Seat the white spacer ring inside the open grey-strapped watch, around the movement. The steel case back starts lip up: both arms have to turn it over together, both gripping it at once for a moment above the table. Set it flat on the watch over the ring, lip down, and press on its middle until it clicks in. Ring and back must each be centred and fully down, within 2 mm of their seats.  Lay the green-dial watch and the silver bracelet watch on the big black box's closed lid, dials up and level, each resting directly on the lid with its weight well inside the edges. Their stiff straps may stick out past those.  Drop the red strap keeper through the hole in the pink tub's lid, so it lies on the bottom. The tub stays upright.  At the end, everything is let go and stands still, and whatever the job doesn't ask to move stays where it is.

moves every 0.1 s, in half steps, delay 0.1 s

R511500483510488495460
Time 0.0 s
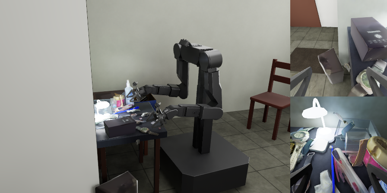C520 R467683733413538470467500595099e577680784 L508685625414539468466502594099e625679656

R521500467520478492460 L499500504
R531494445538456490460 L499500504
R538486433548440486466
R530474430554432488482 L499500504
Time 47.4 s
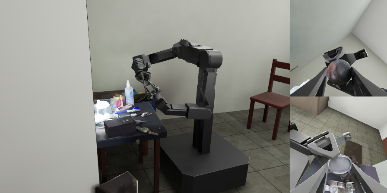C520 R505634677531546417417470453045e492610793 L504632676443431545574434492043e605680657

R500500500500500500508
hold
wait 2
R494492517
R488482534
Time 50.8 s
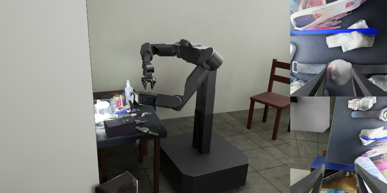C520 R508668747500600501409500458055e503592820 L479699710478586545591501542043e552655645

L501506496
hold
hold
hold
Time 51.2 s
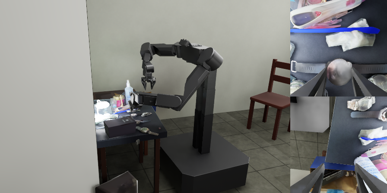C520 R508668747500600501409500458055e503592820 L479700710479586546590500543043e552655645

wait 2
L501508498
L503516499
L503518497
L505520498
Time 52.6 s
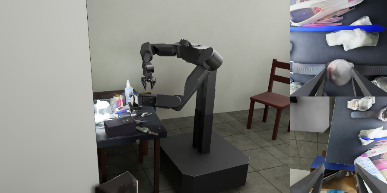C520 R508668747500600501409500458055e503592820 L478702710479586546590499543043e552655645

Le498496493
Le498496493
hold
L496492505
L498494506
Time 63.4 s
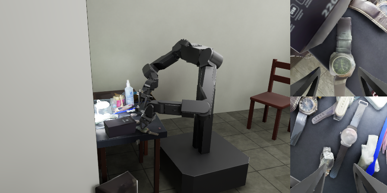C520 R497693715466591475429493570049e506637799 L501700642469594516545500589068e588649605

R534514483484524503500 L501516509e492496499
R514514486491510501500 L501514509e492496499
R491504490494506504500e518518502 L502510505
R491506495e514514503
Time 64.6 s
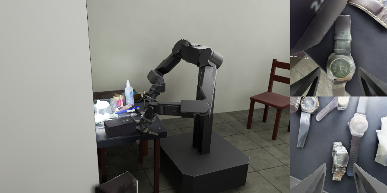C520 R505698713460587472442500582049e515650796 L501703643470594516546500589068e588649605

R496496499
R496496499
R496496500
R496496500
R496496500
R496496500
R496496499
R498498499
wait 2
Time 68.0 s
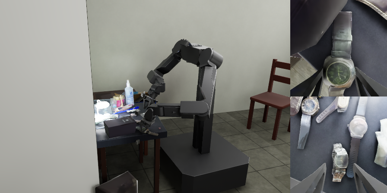C520 R504698712460587472442500582049e515650796 L500707644470594515545500589054e587650607

L500500500500500500492
L509498499
L517498500
L525496501
L531494503
L532490499
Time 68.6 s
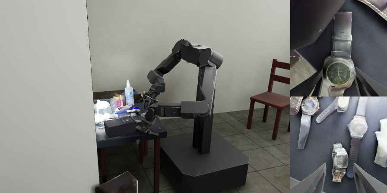C520 R504698712460587472442500582049e515650796 L502707645469594516545500589054e589651606

L531484497
L522466498
L513446499
L499406502502502507490
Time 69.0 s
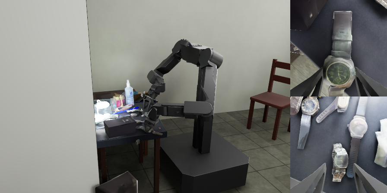C520 R504698712460587472442500582049e515650796 L508706644472595515545500589054e592650605

L497376503502502507490
L475358499500502511490
L453348495500502513490
L425366489500502513490e431432473
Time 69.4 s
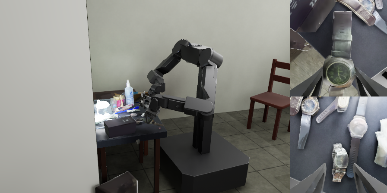C520 R504698712460587472442500582049e515650796 L508688645474595515545498589054e591646602

L406386489500502511490e415424477
L391424477496502505490
L381458469
L377486480
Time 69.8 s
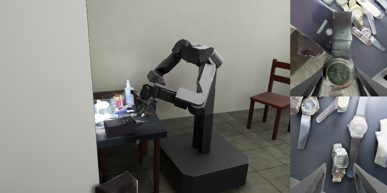C520 R504698712460587472442500582049e515650796 L491669642469594515546501589054e576634599

L374494477e398436528
L374506466501494498490e400430534
L376512454496494499490
R496520499505500504500 L392540464501492498490
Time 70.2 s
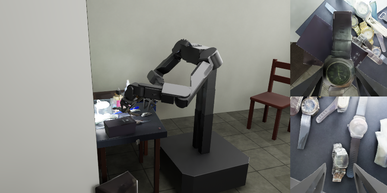C520 R504698712459587472442500582049e515650796 L467670640469593517548500588054e557625607

R491542497508500507500 L409564469500492496490
R497548497508500503500 L451570471498492493490
R504542501507500498500 L481558472498492495490
R509532505 L495534479
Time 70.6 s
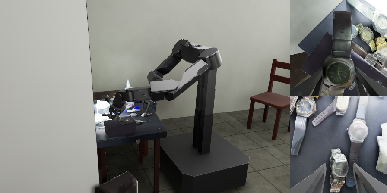C520 R501701711455585474442495582049e515651794 L452682638469594518547499588054e542620619

R512530507 L499522480
R518526504502500494500 L498512489
R518524504502500494500 L496506500
R516520504502500494500 L495502502
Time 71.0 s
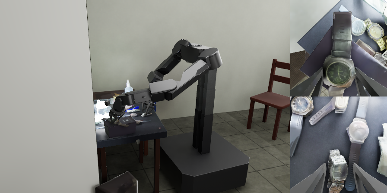C520 R500703711454585474442493581049e515652794 L452686635470594516545499589054e541620621

R516518504502500494500 L496502500
R516518504502502494500 L497502503
R518518504502502494500
R516518504502500494500
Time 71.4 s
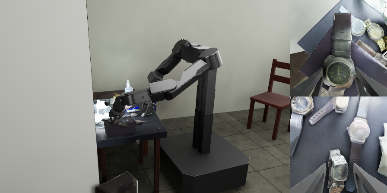C520 R501704711455585474442494581049e515652793 L452687635469594517546499589054e540620621

R511512504
R502506505
R501502503
R501502503
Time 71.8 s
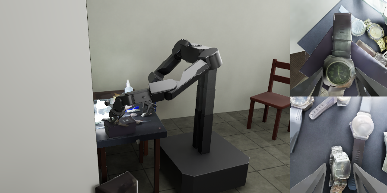C520 R502706711456586475442494581049e516653793 L452687635469594517546499589054e540620621

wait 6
L497504501
L497506501
R500500500500500500477 L497506501498500499520
R500500500500500500477 L499506502498498499520
R500500500500500500487 L499504502500498500514
R500500500500500500493
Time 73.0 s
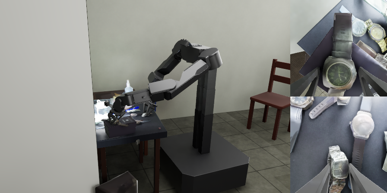C520 R502706711456586475442494581033e516653793 L451687635469594516545500589071e540620622

R500500500500500500493
R500500500500500500493
hold
R501480496 L498482499
R502460494 L496462499
R497420484 L506430489
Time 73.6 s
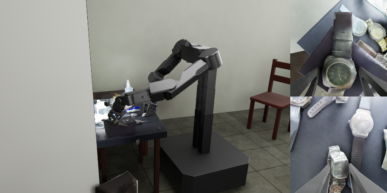C520 R503706713458588477443494582033e515652793 L452687635471594515545500589071e541620621

R486380474493494506490 L515400471
R469366446490486509490 L540410442499502508500
R463378433491484507490 L559432432500502506500
R456406418493484506504 L573454435
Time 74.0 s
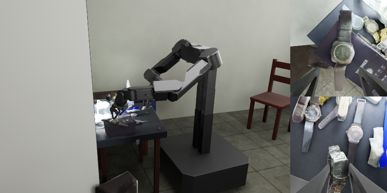C520 R501689709459588477441494581033e507644788 L458674628471594515545499589071e549619611

R457420397492482505500 L577472437
R446438393493484506490 L579474437
R434450397495488507490 L577474435
R429464397498490506490 L575476434
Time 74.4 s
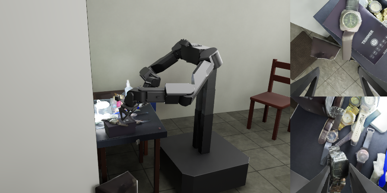C520 R495678691463588470430496572033e499637776 L474670614471594516545499589071e565619598

R431470393498490506504e476464421 L572480437
R431474393496490505500e478464420 L556484452
R429476397497490508490 L540486466
R429482399498492506490 L523486485
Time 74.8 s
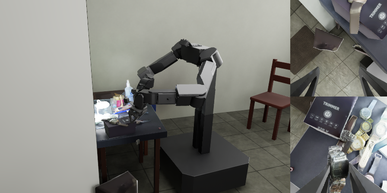C520 R485676671467588465423496564033e496633762 L487669602471594515545500589071e578618591

R431486398499490504490 L514486490
R429494399499492504504 L507486494
R427504403499494504500 L501488496e507480492
R444520437500500504490 L500488500e503480492
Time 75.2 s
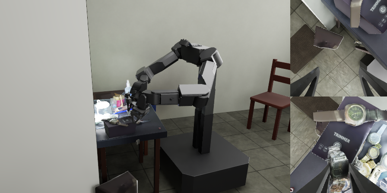C520 R476678651470587461417496555033e496629747 L490669601470594516545499589071e581618589

R460528468500502504490e513504458 L502488494
R476524489 L493476495
R481522499501504503504 L492474497
R496516499 L494482498
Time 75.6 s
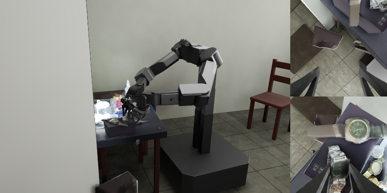C520 R469683645469587461416495555033e498629739 L490670601471594516546499589071e581616589

R503506492499500502490 L499492497
R504500489
R503500491499498502504
R505500493 Le500488496
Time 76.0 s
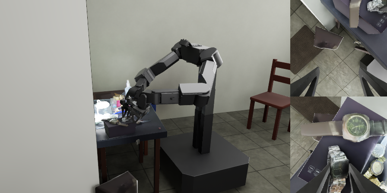C520 R469685645469587462417495556033e498630738 L490668601470594516546499589071e581615588

R505500493499498502490 Le499488497
R505500493
R504500495499498502504 L502504501
R504500495 L501506503
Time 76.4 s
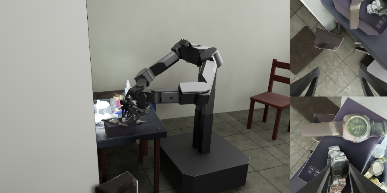C520 R469685645469587461417495556033e498630738 L490667600469594516546500589071e581614588

R504500495500498500490 L501504503
R504500495 L501504503
R504500495500500500504
R503500497
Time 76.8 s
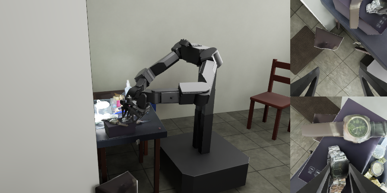C520 R469685645469587461417495555033e498630738 L490667601470594516546500589071e581614588

R503500499500500500490
hold
R499500502500500500504
R499502502
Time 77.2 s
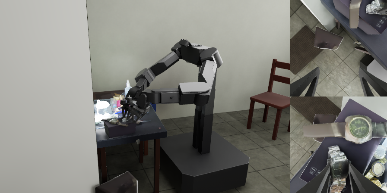C520 R469685644469587461417495555033e499630738 L490668601470594516546500589071e581614588

R499504502500500500490
R499504502
R499504502500500500504
R499504502500500500514
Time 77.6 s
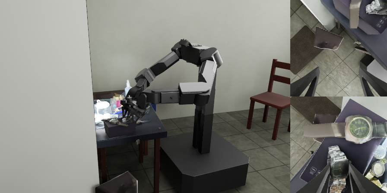C520 R469685644469587461417495555033e499630738 L490668601470594516546500589071e581614588

R499504502
R497504503500500500496
R493498502500500500489
R493494502499502502493
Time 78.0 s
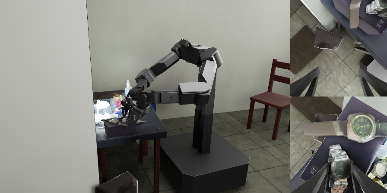C520 R470686644469587461416495555039e499631738 L490668601470594516546500589071e581614588

R493496502
R496496500
R496496500
R496496500500500500516
R498496499500500500516
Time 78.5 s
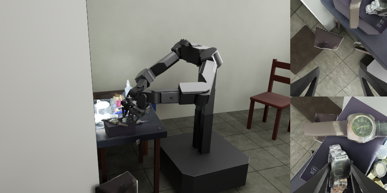C520 R470686644469587461416495555039e499631738 L490668601470594516546500589071e581614588

R498498499500500500511
hold
hold
hold
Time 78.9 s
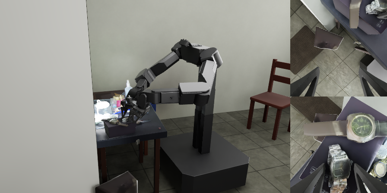C520 R470686644469587461416495555052e499630738 L490668601470594516546500589071e581614588

hold
R496478499
R494460498
R500432500
R506416507
R524428528
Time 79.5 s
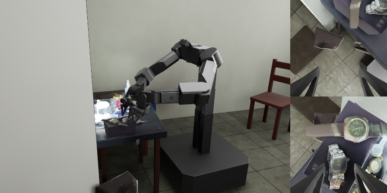C520 R470680645469588463417494555052e497628739 L490668601470594516546500589071e581614588

R537444545
R550462555497496501500
R556472555497494501500
R556486544497492501500
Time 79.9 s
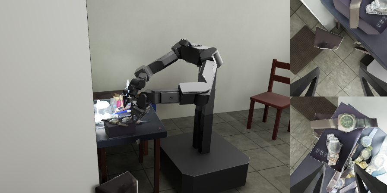C520 R474669655468587462418494557052e494626749 L490668601470594516546500589071e581614588

R552500538498494499500e506524543
R541506528
R534504519
R519500511
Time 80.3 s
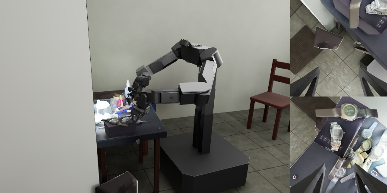C520 R480668661468587462417494556052e494629756 L490668601470594516546500589071e581614588

R512502507
R509506503
R509506505
R509506505
R507506505
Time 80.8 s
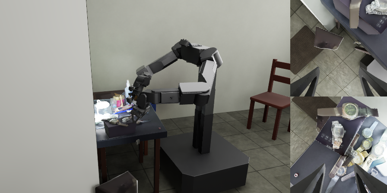C520 R482668662469586461417495555052e494629757 L490668601470594516546500589071e581614588

R504504501
hold
hold
hold
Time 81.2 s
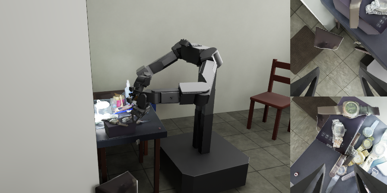C520 R482668662469587461417495555052e494629757 L490668601470594516546500589071e581614588

hold
hold
hold
hold
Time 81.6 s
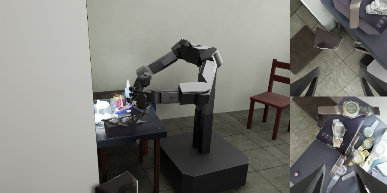C520 R482668662469587461417495555052e494629757 L490668601470594516546500589071e581614588

hold
hold
hold
hold
